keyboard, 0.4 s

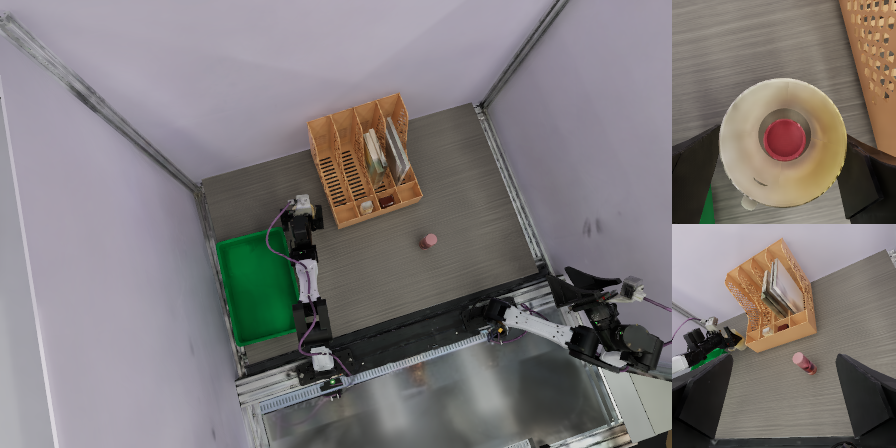R 577 1052 89, -37 6 93, 81 52 28, 89. L -114 1456 339, -9 55 83, 99 1 11, 89. Camera 1534, 0 98 20, 100 0 0

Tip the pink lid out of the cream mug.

L> d1
